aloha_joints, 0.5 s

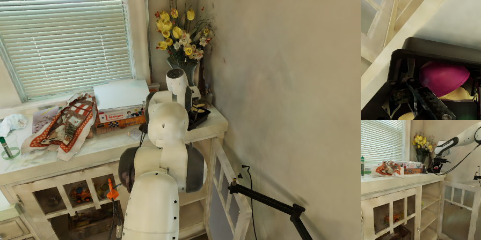R joints -39 50 -1 -56 -8 131 30, 662 -575 34, 23 -33 -91, 89 44 7, 60. Camera -123 -2 718, 67 -46 -58, -57 -82 0
[-0.687, 0.878, -0.010, -0.976, -0.140, 2.279, 0.524, 0.68]

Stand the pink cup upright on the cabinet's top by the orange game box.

[-0.685, 0.677, -0.006, -1.083, -0.136, 2.185, 0.513, 0.23]
